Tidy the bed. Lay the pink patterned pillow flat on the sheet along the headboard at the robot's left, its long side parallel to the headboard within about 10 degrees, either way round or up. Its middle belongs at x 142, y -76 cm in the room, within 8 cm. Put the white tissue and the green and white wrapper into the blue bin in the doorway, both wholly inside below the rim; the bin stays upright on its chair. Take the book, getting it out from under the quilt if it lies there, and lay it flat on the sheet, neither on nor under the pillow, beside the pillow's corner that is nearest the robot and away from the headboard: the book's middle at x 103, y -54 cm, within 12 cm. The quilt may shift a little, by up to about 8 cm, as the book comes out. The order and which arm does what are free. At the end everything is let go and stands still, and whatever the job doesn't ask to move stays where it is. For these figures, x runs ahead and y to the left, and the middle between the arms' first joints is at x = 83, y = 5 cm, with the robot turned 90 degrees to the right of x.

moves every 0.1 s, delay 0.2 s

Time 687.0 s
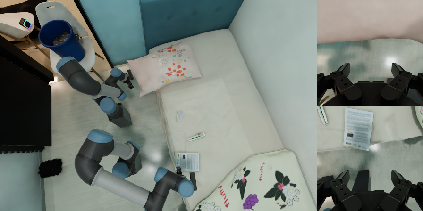C574 R532773205499600500510500400085 L435842404527596511537500407085

L523499510
L524499510
L519499508
L519500508
L519500508
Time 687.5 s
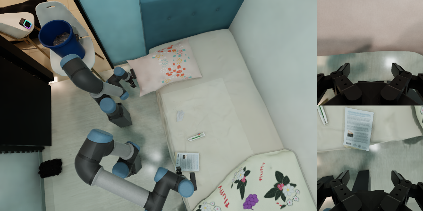C574 R532773205499600500510500400085 L441842406527596511537500407085

L521500509
L522499510
L523499512
L523499513
L523499514
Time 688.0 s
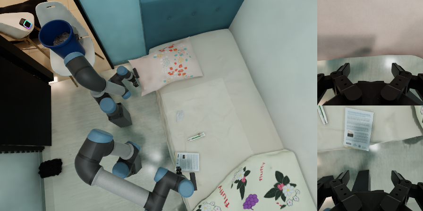C574 R532773205499600500510500400085 L447842408527596511538500407085

L523499514
L523499514
L523499514
L523499514
L523499514
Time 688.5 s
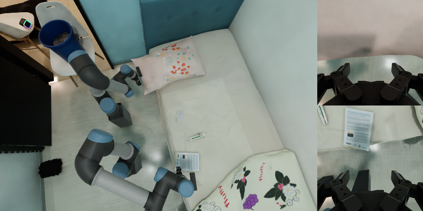C574 R532773205499600500510500400085 L453842411527596511538500407085

L523499514
L523499514500500501500
L523499515
L523499515
L523499515500501500500
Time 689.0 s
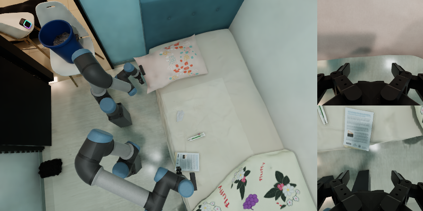C574 R532773205499600500510500400085 L461842415527596511537500407085

L522500515
L522500515
L522500514
L517499511
L518499511
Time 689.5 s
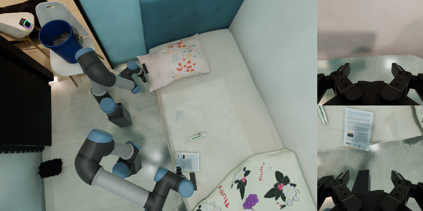C574 R532773205499600500510500400085 L466842419526596511537500407085

L518499512500501500500
L519499513
L521499514
L521499514500502500500
L522499515
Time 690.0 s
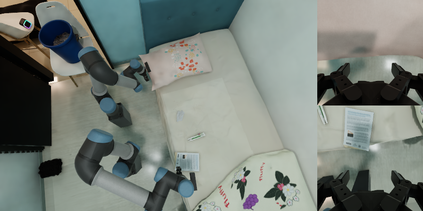C574 R532773205499600500510500400085 L472842423526596510536500407085

L522499515
L522499515
L517499512
L517500512500501500500
L517500512
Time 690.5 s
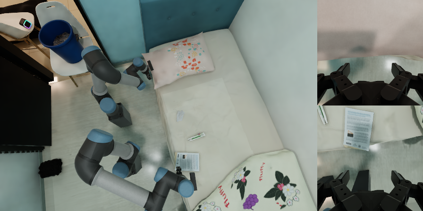C574 R532773205499600500510500400085 L478842427526596510535500406085

L519500513500502500500
L520499514
L521499515
L521499515500502500500
L521499515
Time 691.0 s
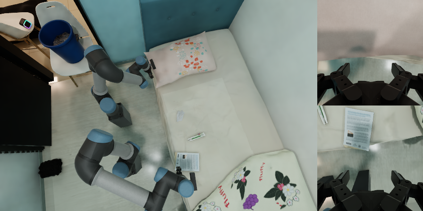C574 R532773205499600500510500400085 L483842430526596509533500406085

L520499515501502500500
L517499513
L515500512500502499500
L514500511
L513500510
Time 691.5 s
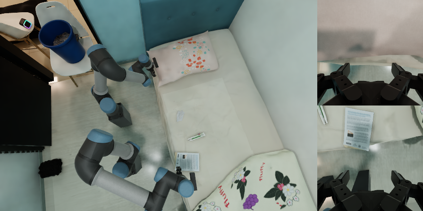C574 R532773205499600500510500400085 L489842434527596509532500405085

L512499510
L511499510500501500500
L510499509
L509499508
L508499508
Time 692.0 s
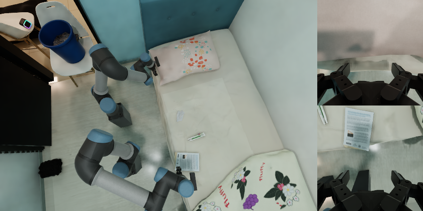C574 R532773205499600500510500400085 L492842436527596508530500405085

L507499507
L506499506
L506500506501501500500
L505500506
L505500506
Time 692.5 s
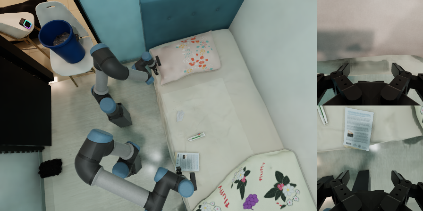C574 R532773205499600500510500400085 L494842438527596508530500405085

L505499505
L505499505
L504499504
L504499504
L504499504
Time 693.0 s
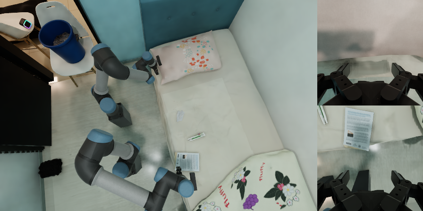C574 R532773205499600500510500400085 L496842439527596509529500404085

L504499504
L504499504
L504500504
L505500504
L505500504500501500500
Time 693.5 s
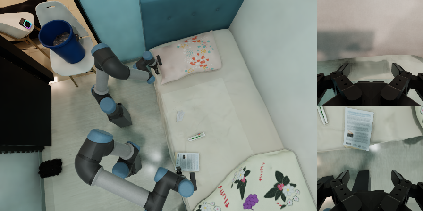C574 R532773205499600500510500400085 L497842440527596509529500404085

L504499504
L503499503
L502499503
L501499502
L501499502
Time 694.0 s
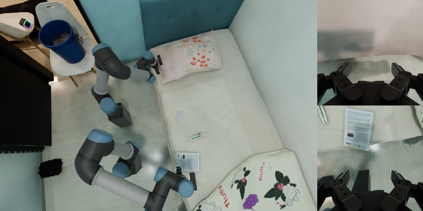C574 R532773205499600500510500400085 L498842440527596508528500404085

L501500502
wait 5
L490493497
L480485494
L468465491
L460447488
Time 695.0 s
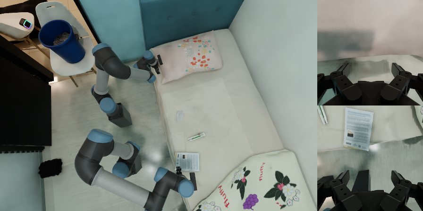C574 R532773205499600500510500400085 L498842441527596508528500404085

L464429483500500501500
L472417479499500502500
L481433482
L496435471498500506500
L509438460498499509500
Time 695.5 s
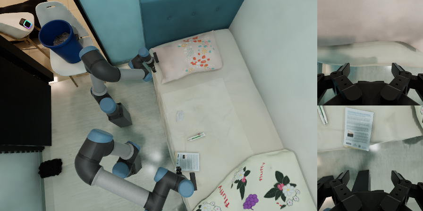C574 R532773205499600500510500400085 L488824437526596508528500404085

L522439447497499512500
L531440437496499515500
L526454448497499512500
L529455445497499513500
L532454442496499514500
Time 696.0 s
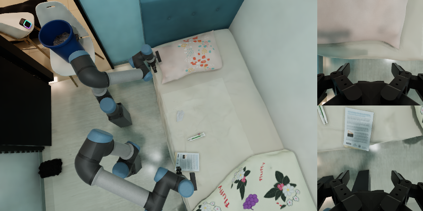C574 R532773205499600500510500400085 L492808425517598505529500404085

L531457445497500513500
L529460448497500512500
L520470462498500509500
L513479475499500505500
L507487486
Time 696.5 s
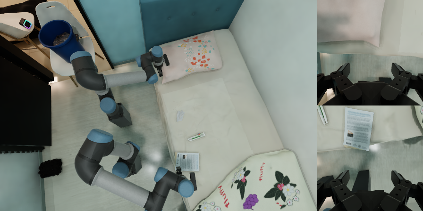C574 R532773205499600500510500400085 L501796409503600501529500404085

L503492493
L502495496
L501496498
L500497499
L500498499
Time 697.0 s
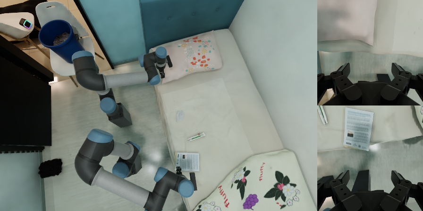C574 R532773205499600500510500400085 L503793404499600500529500404085

hold
hold
hold
hold
hold
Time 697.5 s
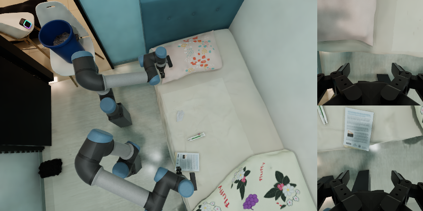C574 R532773205499600500510500400085 L503792404500600500529500404085

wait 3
L508503496
L533506484
L569512462
L610521431
L598519437
L622530405
L592524423
L613538386
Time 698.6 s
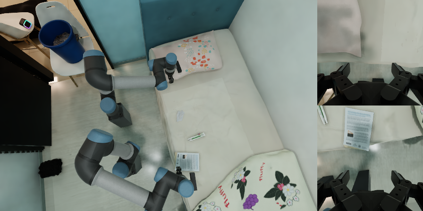C574 R532773205499600500510500400085 L523796392500600500529500404085

L586531408
L603546365
L578537392
L557529416
L564543380
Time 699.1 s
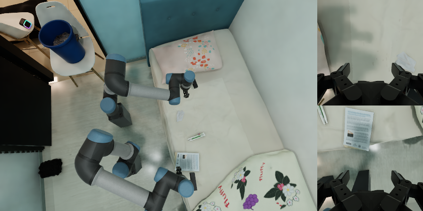C574 R532773205499600500510500400085 L553806363500600500529500404085

L548534405
L558553356
L543543384
L531534411
L529545384
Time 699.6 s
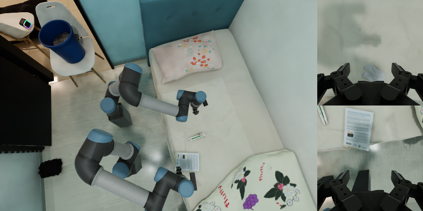C574 R532773205499600500510500400085 L573819326500600500529500404085

L525555362
L520548380
L513550377
L507541401
L503530430
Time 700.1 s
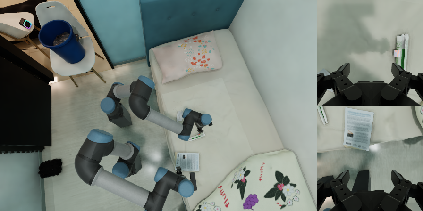C574 R532773205499600500510500400085 L580830295500600500529500404085

L502520455
L501511475
L501506487
L501503493
L501502496
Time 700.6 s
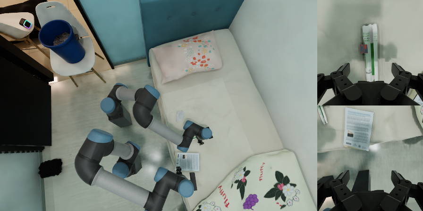C574 R532773205499600500510500400085 L581839275500600500529500404085

L501502498
hold
hold
hold
hold
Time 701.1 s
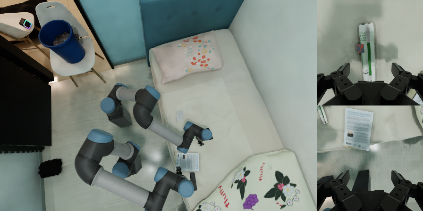C574 R532773205499600500510500400085 L581839274500600500529500404085

hold
L499500502500499500477
L499500503500498500477
L499500503500496501477
L499500503500496501490
L499501503500497501487
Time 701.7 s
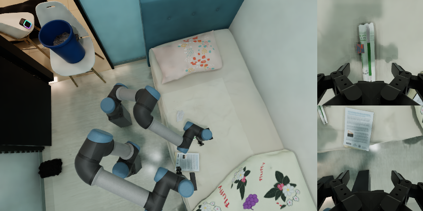C574 R532773205499600500510500400085 L581840274500600500530501405078

L499501502
L500502502
L500503502
L500504502
L500505501
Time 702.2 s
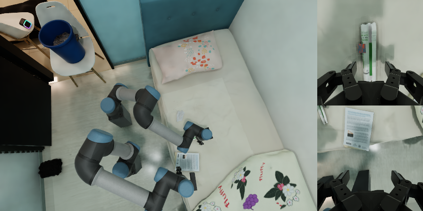C574 R532773205499600500510500400085 L581840275499600501532501405058

L499505501
L499505501
L499505501
L499506501
L499506501
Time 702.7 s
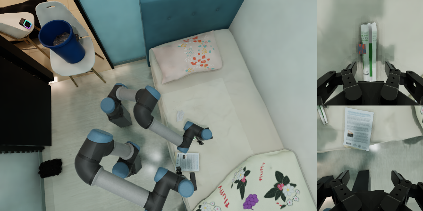C574 R532773205499600500510500400085 L581841275499600501533501405058

L499506501
L499506501
L499506501
L499506501
L499506501
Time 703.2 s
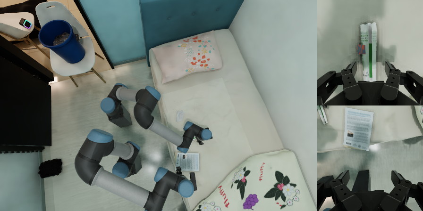C574 R532773205499600500510500400085 L581842275499600501533501405058

L499506501
L499506502
L498506502
L498507502
L498507501
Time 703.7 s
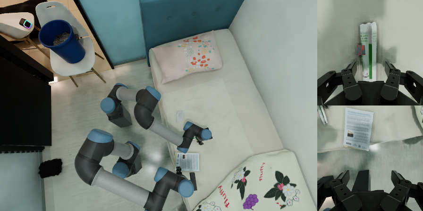C574 R532773205499600500510500400085 L581843275499600501533501405058

L499506501
L499506501
L499506501
L499506501
L499506501
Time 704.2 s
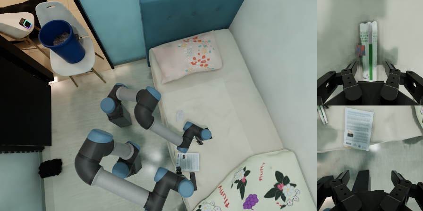C574 R532773205499600500510500400085 L581844275499600501533501405058

L499506501
L499506501
L499506501
L499506501
L500500500
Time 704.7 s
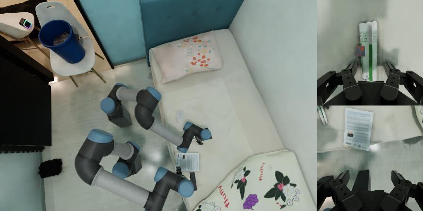C574 R532773205499600500510500400085 L581845275499600501533501405058

hold
L499499500
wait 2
L500497500
L500494500
L500495500
L500495500
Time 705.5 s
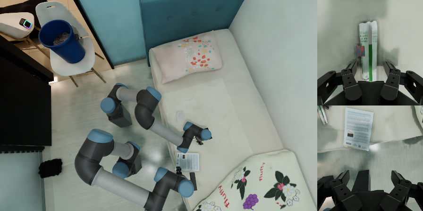C574 R532773205499600500510500400085 L581845275499600501533501405058

L500495500500500499460
L500495500500500499460
L501495500499500499460
L501496500
L500497500500500500460
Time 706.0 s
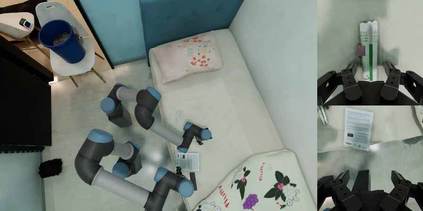C574 R532773205499600500510500400085 L581845275499600501533501405051

L500499501500500500475
L499500501500500500482
L500500501500500500482
L500500501500500500482
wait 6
L499489500
L499478501
L492461508500497500490
L485447514500494500490
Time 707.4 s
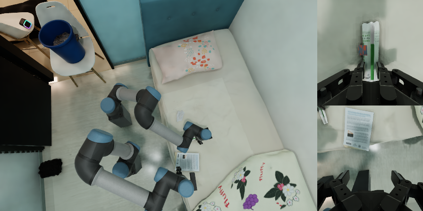C574 R532773205499600500510500400085 L581843275499600500533501406022

L471441528500489500490
L459439539500485500490
L450441549500482500490
L458456540500485500490
L455458543500484500490
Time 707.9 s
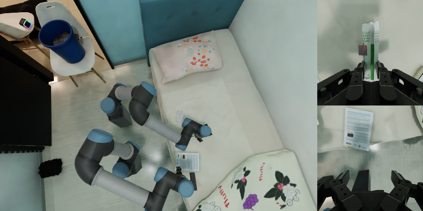C574 R532773205499600500510500400085 L575829280499600500540501408022

L452458546500483500490
L447455551500481500490
L442451556500479500490
L454462544500483500490
L453461545500483500490
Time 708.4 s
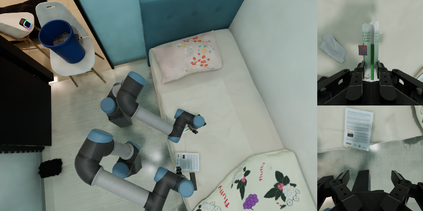C574 R532773205499600500510500400085 L561815294499600500555500416022

L451460547500482500490
L447456551500481500490
L442452556500479501490
L454462544500483501490
L453461545500483501490
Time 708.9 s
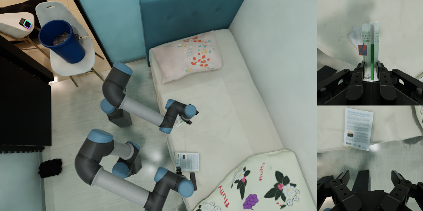C574 R532773205499600500510500400085 L547801309500600500570500428022

L451460546500482500490
L447455551500481500490
L442452555500479500490
L454462543500483500490
L453461545500483501490
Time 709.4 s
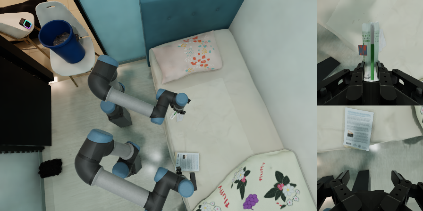C574 R532773205499600500510500400085 L530787325500600500583500444022

L451460546500482501490
L447456551500481501490
L442452555500479500490
L454463543500484500490
L453461544500483500490
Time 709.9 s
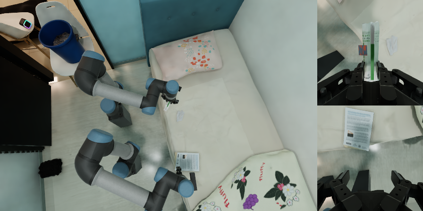C574 R532773205499600500510500400085 L517775338499600500591500459022

L451460546500482500490
L447455551500480501490
L443451555500479500490
L455461543500483500490
L454460544500483500490
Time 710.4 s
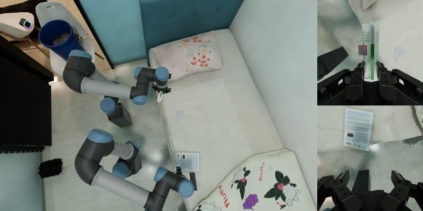C574 R532773205499600500510500400085 L502763352499600500597500477022

L452458546500483500490
L448453551500481500490
L443449555500479500490
L455460543500483500490
L454459544500483500490
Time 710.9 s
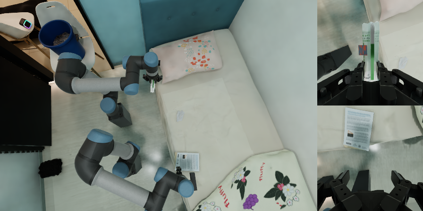C574 R532773205499600500510500400085 L487750367499600500600501495022

L452458545500482500490
L448453550500481500490
L443449555500479500490
L456460543500484500490
L454459544500483500490
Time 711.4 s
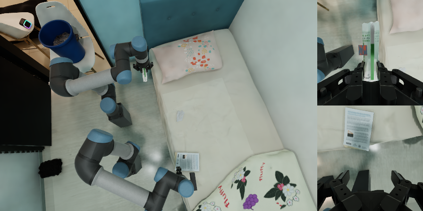C574 R532773205499600500510500400085 L472737381500600499599501514022

L458462541500485500490
L459463541500485500490
L469472531500488500490
L479481521500492501490
L489490512500495501490
